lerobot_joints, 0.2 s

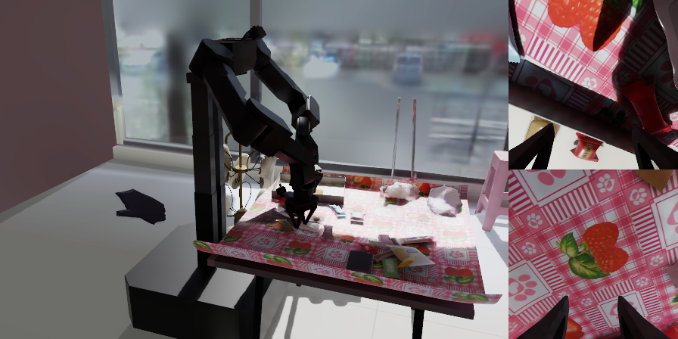R joints -59 46 104 -90 41 55 -13, 461 -289 97, -1 1 -100, 44 90 0, 42. L joints 38 -24 -90 94 44 21 -74, 403 65 77, 1 3 -100, -83 -56 -3, 68. Torso joints 100. Base. Camera 747 -1612 778, -30 89 -34, 95 32 0
{"right_j1.pos": -59.4, "right_j2.pos": 46.1, "right_j3.pos": 104.1, "right_j4.pos": -90.4, "right_j5.pos": 40.8, "right_j6.pos": 54.6, "right_j7.pos": -13.4, "right_grip.pos": 42, "left_j1.pos": 37.7, "left_j2.pos": -24.3, "left_j3.pos": -90.1, "left_j4.pos": 93.8, "left_j5.pos": 44.1, "left_j6.pos": 20.8, "left_j7.pos": -74.1, "left_grip.pos": 68, "t1.pos": 100.0, "forward.pos": 0.0, "left.pos": 0.0, "turn_left.pos": 0.0}

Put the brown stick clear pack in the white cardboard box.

{"right_j1.pos": -59.4, "right_j2.pos": 46.1, "right_j3.pos": 104.1, "right_j4.pos": -90.4, "right_j5.pos": 40.8, "right_j6.pos": 54.6, "right_j7.pos": -13.4, "right_grip.pos": 42, "left_j1.pos": 35.8, "left_j2.pos": -20.4, "left_j3.pos": -89.5, "left_j4.pos": 93.8, "left_j5.pos": 42.7, "left_j6.pos": 27.1, "left_j7.pos": -76.0, "left_grip.pos": 68, "t1.pos": 100.0, "forward.pos": 0.0, "left.pos": 0.0, "turn_left.pos": 0.0}
